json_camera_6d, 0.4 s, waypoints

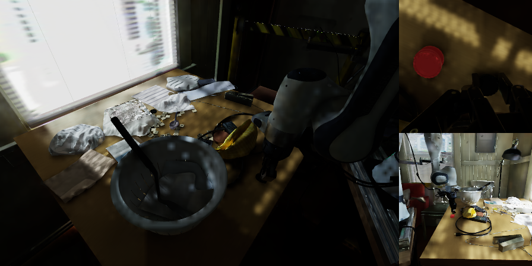R 205 136 631, -5 75 66, -26 63 -73, 29. Camera 530, 1 -76 -65
{"arm": {"position": [0.205, 0.136, 0.631], "rotation": [0.965, 0.206, -0.163, -0.259, 0.629, -0.733], "gripper": 0.029}}

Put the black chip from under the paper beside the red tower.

{"arm": {"position": [0.207, 0.135, 0.629], "rotation": [0.967, 0.201, -0.157, -0.250, 0.631, -0.735], "gripper": 0.043}}
